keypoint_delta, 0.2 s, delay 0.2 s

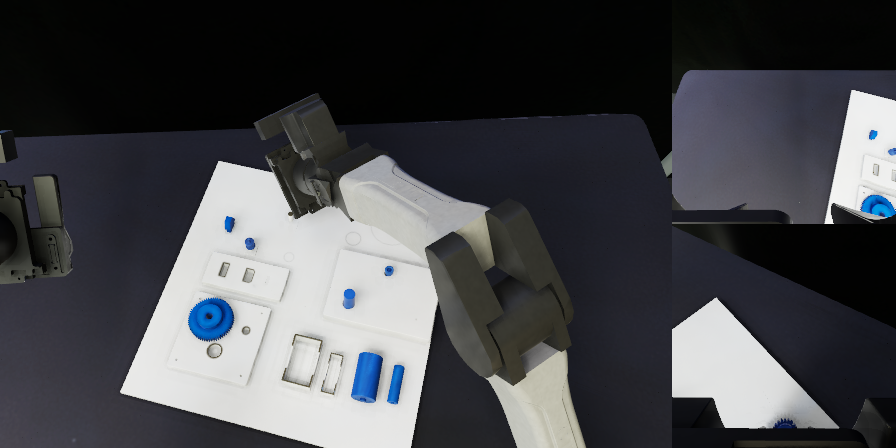R -42 801 499, -33 77 55, 85 -1 53, 36. L -331 601 307, -8 70 71, 100 2 9, 73. Camera 820, 0 87 49, 100 0 0

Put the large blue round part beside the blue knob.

R497447495495498498502498504 L500500500500500500500500500
